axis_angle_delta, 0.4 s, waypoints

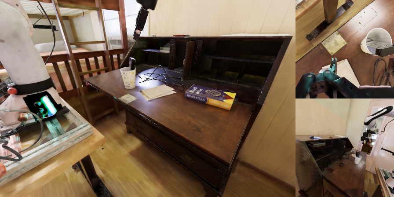R 355 -230 260, -20 34 -92, 68 72 12, 77. Camera -40 -647 273, 65 59 -48, 66 -75 -2

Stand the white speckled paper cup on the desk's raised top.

position: -0.7 -0.8 -7.0; rotation: 0.63 0.23 -0.74 30.7; gripper: 7.7
